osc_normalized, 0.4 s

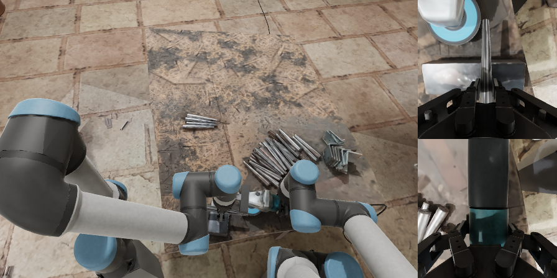R 241 -230 66, 1 0 -100, -100 3 -1, 63. L 190 -6 79, 0 1 -100, -100 5 0, 20. Camera -104 37 1010, 54 3 -84, 9 -100 3

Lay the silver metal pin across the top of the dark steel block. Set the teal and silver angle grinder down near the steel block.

[-0.001, -0.005, -0.024, 0.000, 0.000, 0.000, 0.47, -0.009, -0.006, -0.031, 0.000, 0.000, 0.000, 0.99]
